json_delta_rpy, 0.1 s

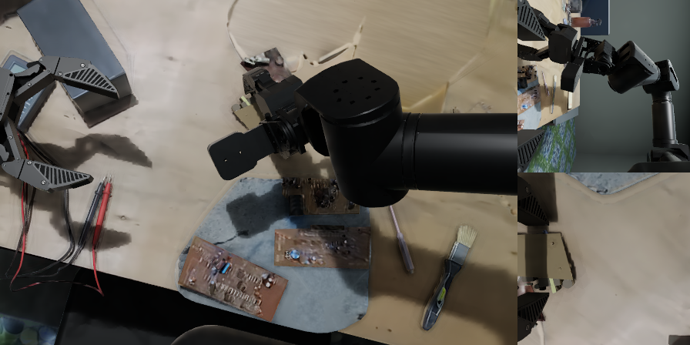R 419 10 14, 23 13 -96, 69 67 26, 80. L 284 188 190, 0 -100 0, -100 0 0, 101. Camera 153 66 854, 20 -8 -98, 24 -96 13

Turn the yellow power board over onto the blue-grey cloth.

{"right": {"position": {"x": 0.1, "y": 0.4, "z": 1.1}, "rotation": {"roll": -0.1, "pitch": 0.0, "yaw": 0.1}, "grip": 0.37}}
